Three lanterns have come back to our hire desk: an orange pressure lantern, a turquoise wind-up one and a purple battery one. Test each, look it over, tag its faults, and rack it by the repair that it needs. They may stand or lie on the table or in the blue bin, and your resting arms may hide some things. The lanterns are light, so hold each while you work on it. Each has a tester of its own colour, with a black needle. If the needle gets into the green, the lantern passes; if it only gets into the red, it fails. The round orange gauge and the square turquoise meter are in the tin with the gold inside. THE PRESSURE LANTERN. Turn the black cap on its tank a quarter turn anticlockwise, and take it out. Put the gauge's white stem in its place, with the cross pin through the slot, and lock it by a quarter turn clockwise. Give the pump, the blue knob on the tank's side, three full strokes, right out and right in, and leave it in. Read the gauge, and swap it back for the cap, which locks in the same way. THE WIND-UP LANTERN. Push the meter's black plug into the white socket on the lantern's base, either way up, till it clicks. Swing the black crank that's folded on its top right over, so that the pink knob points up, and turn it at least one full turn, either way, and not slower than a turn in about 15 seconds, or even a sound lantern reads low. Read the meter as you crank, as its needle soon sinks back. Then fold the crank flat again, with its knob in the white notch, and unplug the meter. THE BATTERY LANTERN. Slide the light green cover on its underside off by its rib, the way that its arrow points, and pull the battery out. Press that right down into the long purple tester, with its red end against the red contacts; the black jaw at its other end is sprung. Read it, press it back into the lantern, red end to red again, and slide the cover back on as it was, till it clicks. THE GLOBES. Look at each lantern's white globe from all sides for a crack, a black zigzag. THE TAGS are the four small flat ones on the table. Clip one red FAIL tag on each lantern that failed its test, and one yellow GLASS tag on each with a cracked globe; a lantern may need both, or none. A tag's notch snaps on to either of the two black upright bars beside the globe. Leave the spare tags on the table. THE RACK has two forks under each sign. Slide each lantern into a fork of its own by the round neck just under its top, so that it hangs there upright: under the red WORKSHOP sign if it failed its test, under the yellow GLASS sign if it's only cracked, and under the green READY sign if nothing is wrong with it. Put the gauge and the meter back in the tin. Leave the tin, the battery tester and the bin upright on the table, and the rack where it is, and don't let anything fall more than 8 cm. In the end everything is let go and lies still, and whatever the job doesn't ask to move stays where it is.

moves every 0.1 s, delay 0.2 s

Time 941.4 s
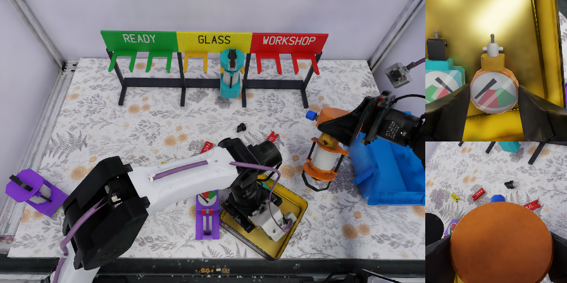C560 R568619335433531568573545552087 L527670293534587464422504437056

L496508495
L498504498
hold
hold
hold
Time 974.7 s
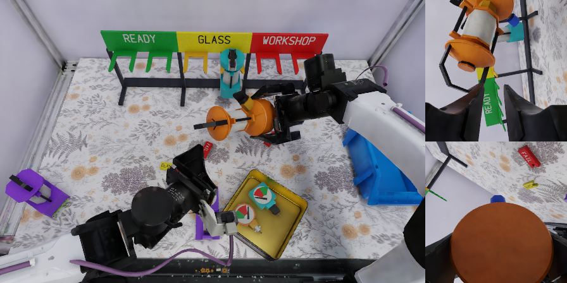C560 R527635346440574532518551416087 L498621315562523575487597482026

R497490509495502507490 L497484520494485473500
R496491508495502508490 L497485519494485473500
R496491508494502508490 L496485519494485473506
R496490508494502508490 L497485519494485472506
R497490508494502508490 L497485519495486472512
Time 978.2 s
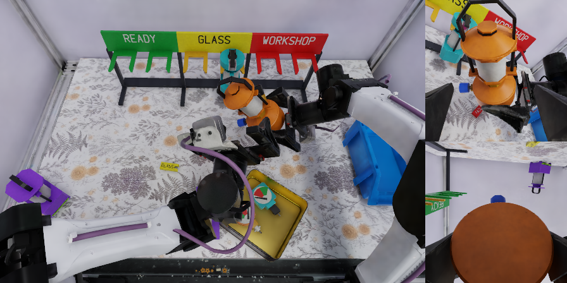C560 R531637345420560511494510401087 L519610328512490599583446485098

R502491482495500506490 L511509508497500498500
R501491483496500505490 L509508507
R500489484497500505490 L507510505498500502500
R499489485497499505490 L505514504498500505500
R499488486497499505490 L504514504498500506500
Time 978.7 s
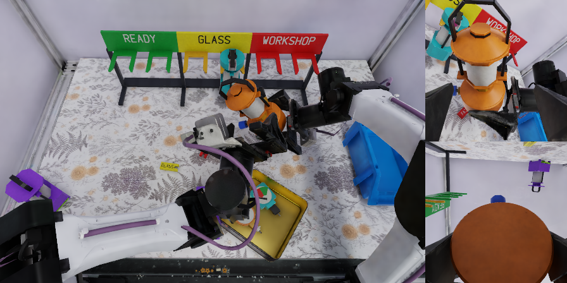C560 R532638344420559510493508401087 L522609329512490599577438485098

R499488487498499504490 L504513504498500506500
R499489487498499504490 L503512504498499506500
R499490488498499504490 L503511503498500505500
R499493491498500503490 L502508502498500504500
R500497495 L500504501
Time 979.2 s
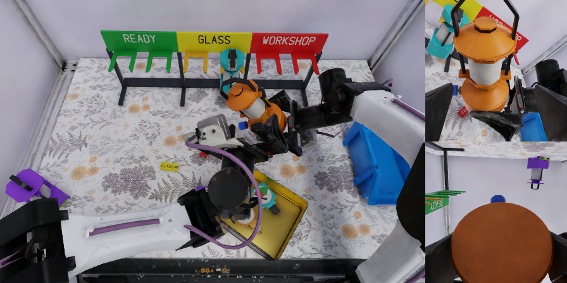C560 R532636342419557509493507400087 L523611329512491599578439485098

R500502498
R501503500
R500503501 L501498500
R500502501 L501497500
R500502501 L500497500
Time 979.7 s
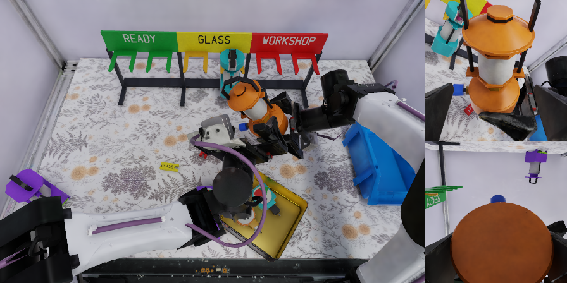C560 R532634340417555509493505400087 L523613330512493599580442486098

R500502501
R500502501
R500502501
R500502501
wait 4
L499497502500499503500
L498494505500498505500
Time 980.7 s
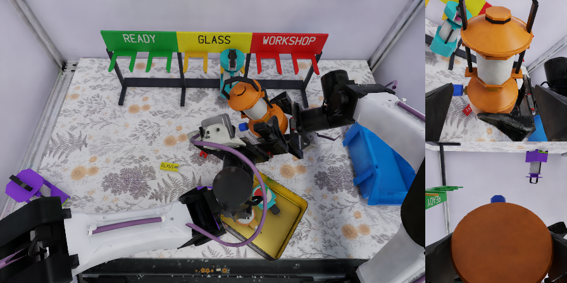C560 R532634340417555509493505400087 L523613330512493599580441486098

L499494511500498505500
L500494516500499504500
L501497520500499504500
L502501520500500504500
L505505518499501504500
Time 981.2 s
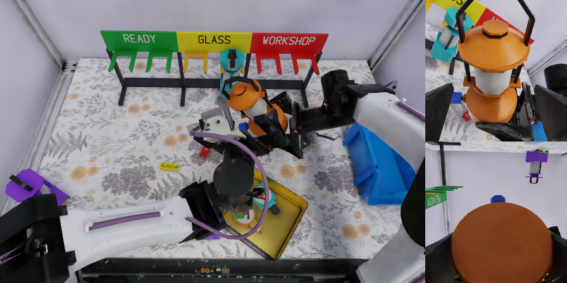C560 R532634340417555509493506400087 L522610333510492599580442487098

L506508511499501505500
L507508509499501504500
L506507508499501503500
L506506510499501503500
L504506511499501503500
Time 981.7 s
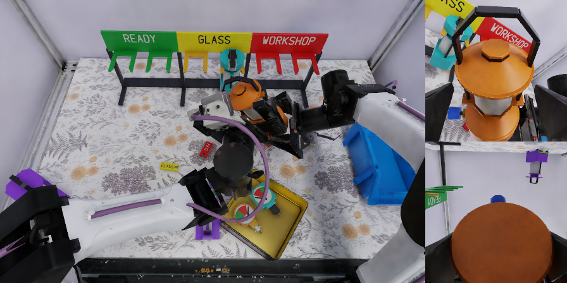C560 R532634340417555509493506400087 L522609339510492599581443487098

L505506511
L505506510
L505507507
L505507504
L504507502
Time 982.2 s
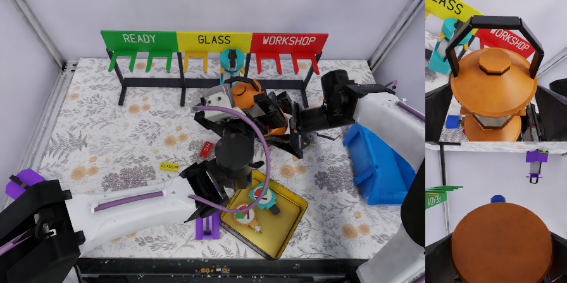C560 R532634340417555509493506400087 L523609342510492599582444487098

L504506501
L504506501
L504506501
L503505501
L502504501
hold
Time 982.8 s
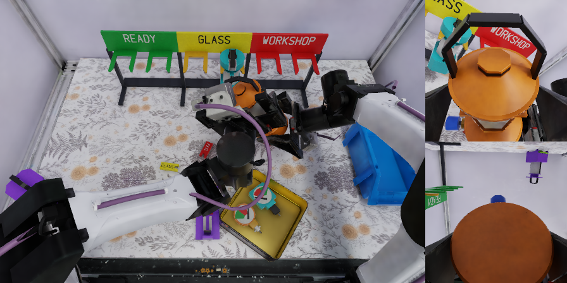C560 R532634340417555509493506400087 L523610343511493599582445487098

hold
hold
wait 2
L500499499500500500460
L500499499500500500460
L500499499500500500460
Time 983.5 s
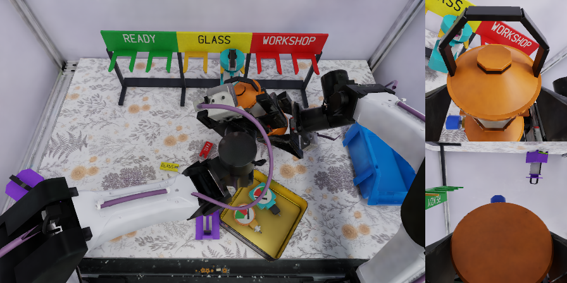C560 R532635340417556509493506400087 L524611343511493599583445487093

L500499500500500500460
L500500500500500500460
L500500500500500500460
hold
hold
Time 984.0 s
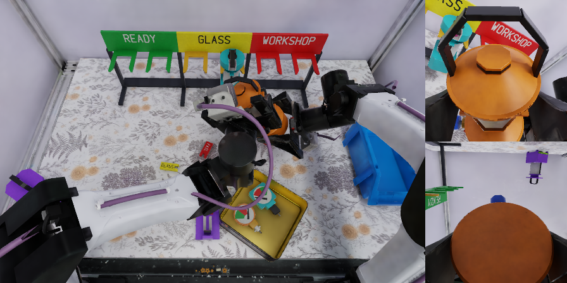C560 R532635340417556509493506400087 L524611343511493599583445487076

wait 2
R500500500500500500514
R500500500500500500512
R500500500500500500512
L500495499
L499491499502500497490
L499492500502499497490
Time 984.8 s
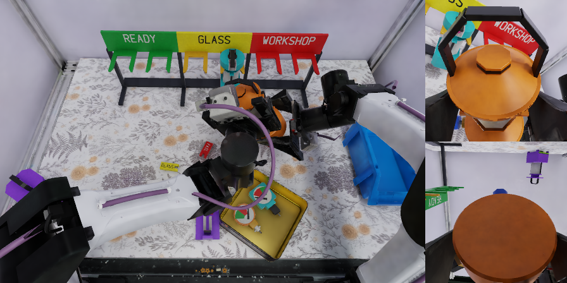C560 R532635341417556509493505400098 L524613343511495599584447488076

L499492500502499497490
R502499500 L499492500502499497490
R503498499 L499492500502499497490
R504497499 L499492500502499497490
R505496499 L499493500502499497490
R507496499 L499494500501499497490
R507494499 L498495501
R508493500 L485502505501501502490
R508492500 L473507510501502506490
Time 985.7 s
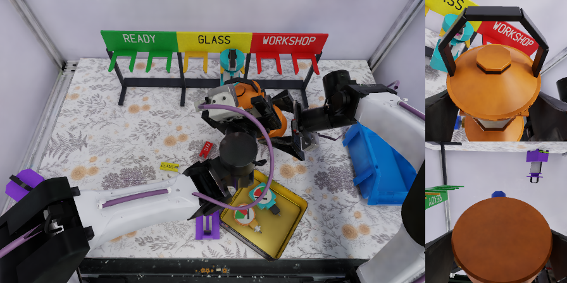C560 R533634340417555509493505400098 L524611343511494599583446488076

R506492501 L474507508501503506490
R505493500 L465509509501503508490
R505492499 L461505508502503508490
R505492500 L458503507503505509490
R505493501 L468497504503505506490
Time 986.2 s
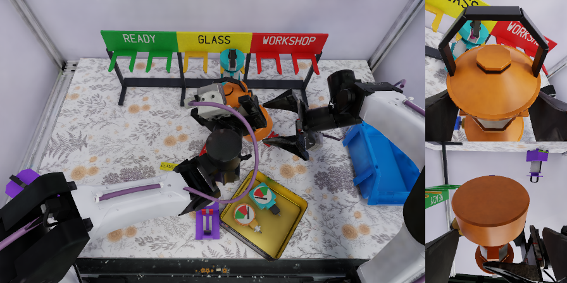C560 R535633340417555509492505400098 L516617348510495599587451489076

R505493501 L469496504503505506490
R506493500 L470498503503506507490
R506492500 L463503504503507508490
R506493500 L470502503502506507490
R506493500 L468502505502504507490
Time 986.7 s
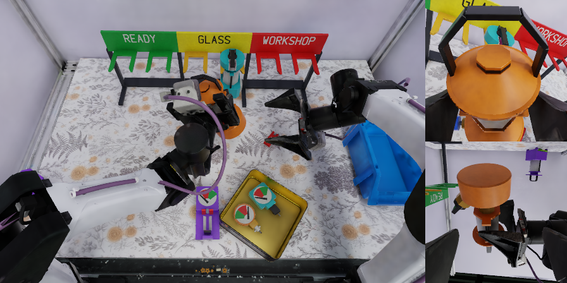C560 R536632340417555509493505400098 L502620352512496599591460487076

R506493500 L469501504503505507490
R507492500 L465504503503506509490
R505493500 L472502501503505507490
R505493500 L469501503503504507490
R506493499 L470500503503504507490
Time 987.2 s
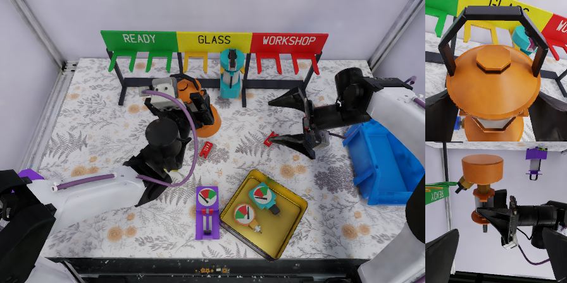C560 R538631340417555509492506400098 L488625357513498599594470487076

R507492500 L465502504503505508490
R507494500 L471500502503504506490
R506494500 L469501502503503507490
R506494499 L471501502503504507490
R507494499 L467503503503505509490
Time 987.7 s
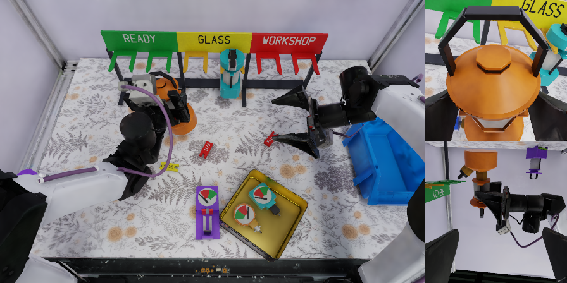C560 R540629340417555510492506400098 L474629363512500599597478488076

R506495500 L473500501503504507490
R506495500 L470502502503503507490
R506495499 L472504502503504508490
R507494499 L468507504502505509490
R506496500 L474507502501504507490
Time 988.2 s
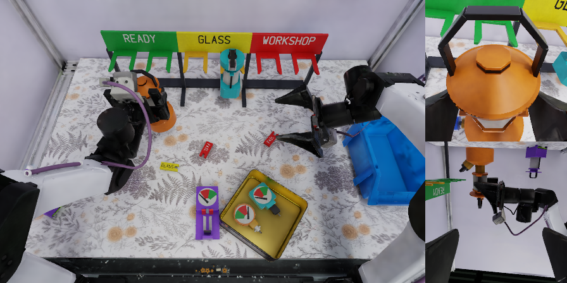C560 R542628339417555510492507401098 L461632367512500599598486489076

R506496500 L472512504500503508490
R506496499 L474517504499504508490
R507496499 L473520506499505509490
R506497499 L475519505499504508490
R505497500 L482514509500503507490
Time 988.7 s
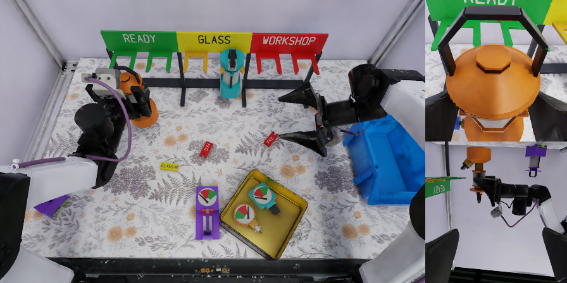C560 R543626339417555510493507401098 L449633371512500599599493488076

R504498500 L493506511501505505490
R504497500 L499501514502505504490
R505497500 L500495515503505503490
R505498500 L497492514503503503490
R504498500 L496494511503502502490
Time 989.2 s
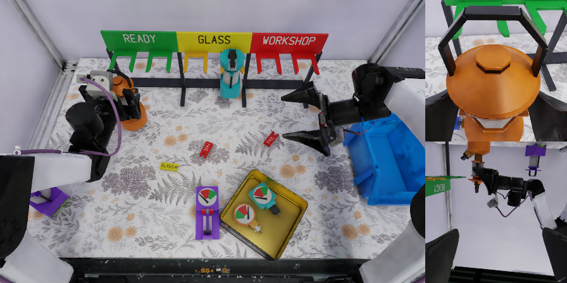C560 R545626339417555510493507401098 L441640374513504599599499488076

R503499500 L497496510502502502490
R503498500 L498499510501502502490
R503498500 L498498510501503502490
R503498500 L497497509501502502490
R503499500 L498498505501502502490
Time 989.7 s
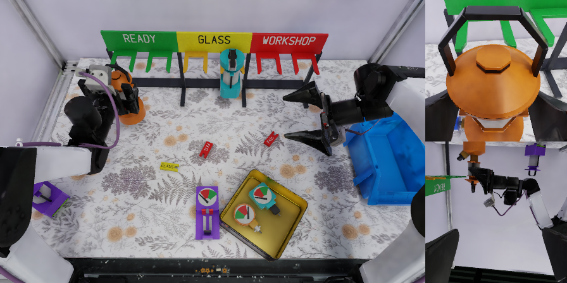C560 R545625339417555510493507401098 L440639379513503599599500487076

R502499500 L500500503
R502499501
R502499501
R502499501
L501498501
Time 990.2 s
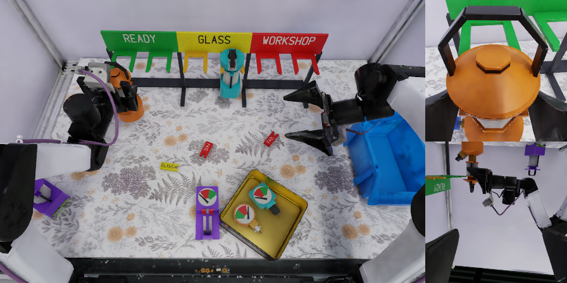C560 R546625339417555510493507400098 L439639380513502599599501487076

L501498501
hold
hold
hold
hold
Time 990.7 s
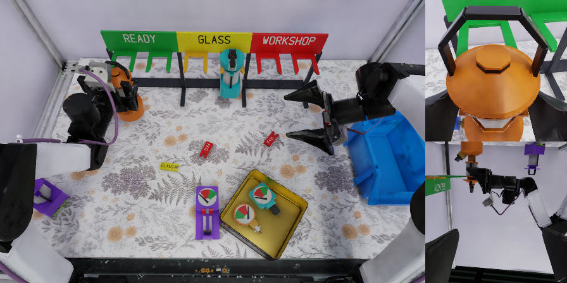C560 R546624339417555509493506400098 L439638380515502599599502485076

hold
L499500502500500499490
L498498505501500499490
L498497507502499498490
L499498508
L500498508
L500497509
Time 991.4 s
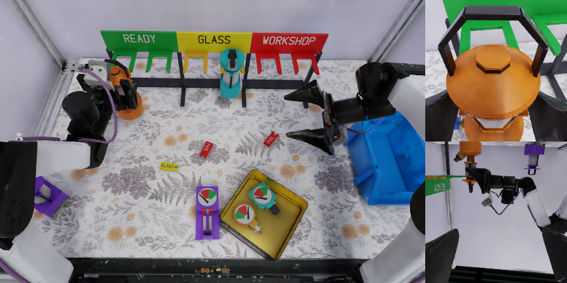C560 R546624339417555509493506400098 L439638382515501599599502485076

L500498507
L500501505
L500505502
L500506502
L500504502
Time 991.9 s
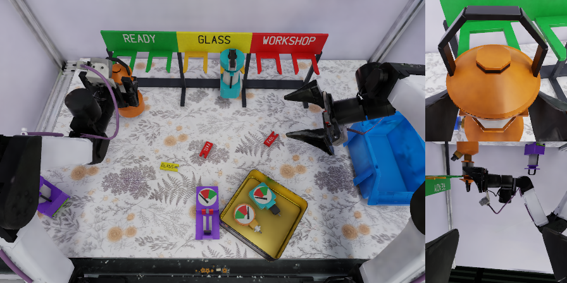C560 R546624339417555509493506400098 L439639385515501599599502485076

L499504501
L499505501
L499507500
L499506501
L499506502
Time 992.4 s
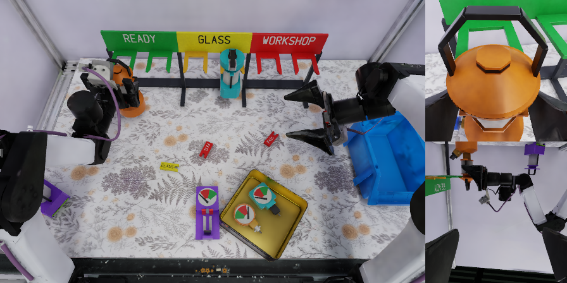C560 R546624339417555509493506400098 L439640385515499599599502485076

L499505504
L499504506
L500504505
L500504506
L499504506
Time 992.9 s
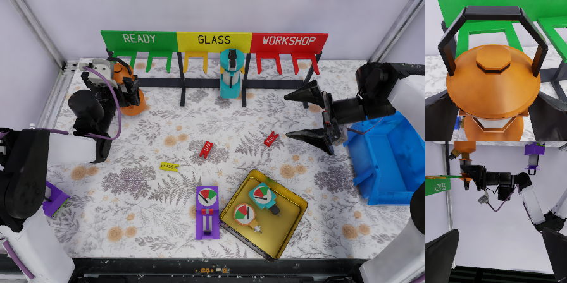C560 R546624339417555509493506400098 L439640387515498599599502485076

L499504507
L499504507
L499504507
L500504507
L500504507
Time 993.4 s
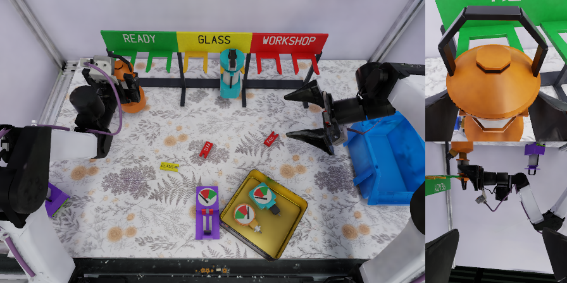C560 R546624339417555509493506400098 L439640390515498599599502485076

L500504508
L500504507
L500504508
L499504507
L499505507
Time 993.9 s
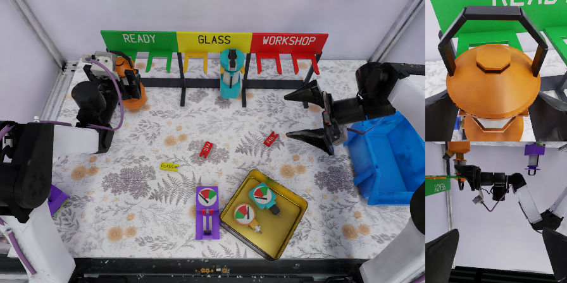C560 R546625339417555509493506400098 L439640393515498599599502485076

L499505507
L500505508
L500505507
L500505507
L500505507
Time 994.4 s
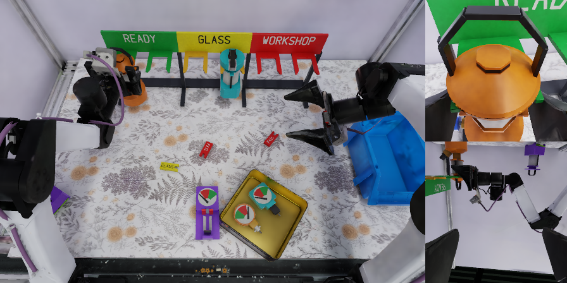C560 R546625339417555509493506400098 L439640397514498599599502486076

L500505507
L500505505
L500505502
L500505500
L500505499
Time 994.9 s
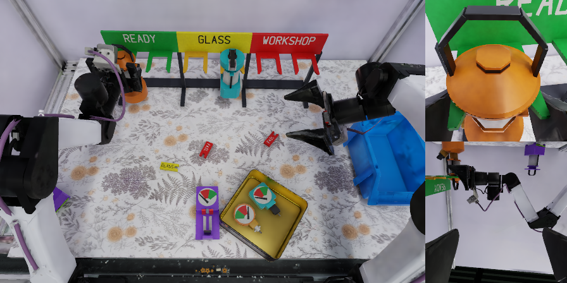C560 R546625339417555509493506400098 L439640399514498599599502486076

L500505499
L500505499
L500505499
L500504499
L500504499
L500504499
L500504499
L500504499
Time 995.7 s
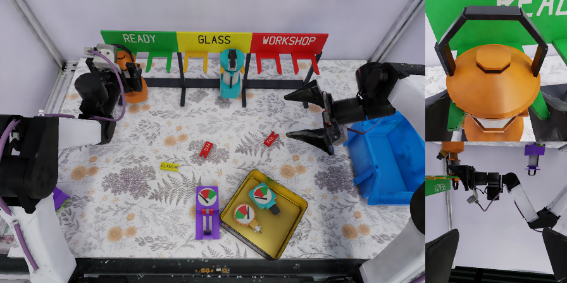C560 R546625339417555509493506400098 L439640399514498599599501486076

L500504499
L500504499
L500504499
L500504499
L500504499
L499504499
L500504499
L500503499
L500503499
L500504499
L500503499
L500504499
L500503499
L500503499499500500519
L500503499499500500519
L500503499499500500518
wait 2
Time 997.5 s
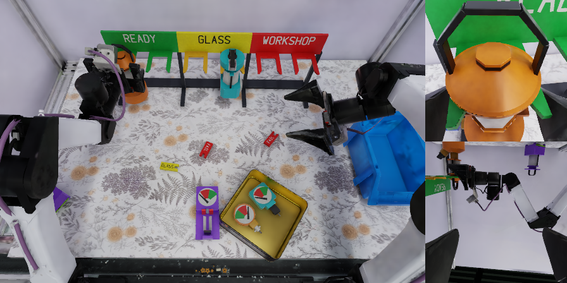C560 R546625339417555509493506400098 L439641399514500599599501486092

L500498500
hold
R502505491501498495500 L498498487
R503511482503496491500 L497499475
R505516472504493487500 L495498461
R506518463505491485500 L493487455504500500500
R507513463506491485500 L493473461507500500500
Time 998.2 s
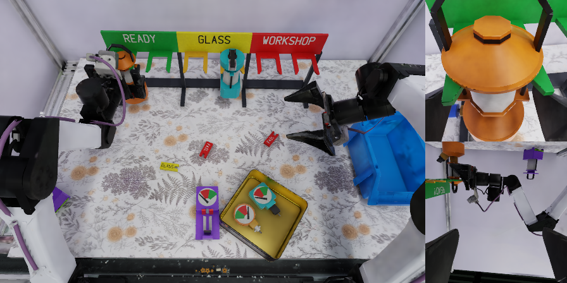C560 R547627338419558508494507400098 L439647395514505599599500486093

R508514459507488483492 L494470476509500500500
R509517455506486482492 L497474490508501500500
R509522450505483480480 L499482497506501500500
R508524448504481480485 L500489498504501500500
R508523448504478480475 L500490498503501500500
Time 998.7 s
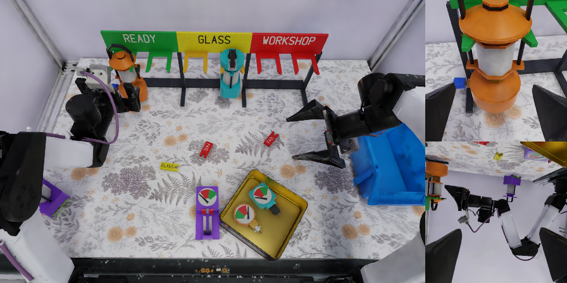C560 R550633327430571505507513401089 L437644384513503599599500487093

R508523450504477480484 L500490498503501500500
R510522451504477481476 L500491498503501500500
R510522452503476482486 L500492498
R511521453503476483478 L501493499
R511520455502475483487 L501496500
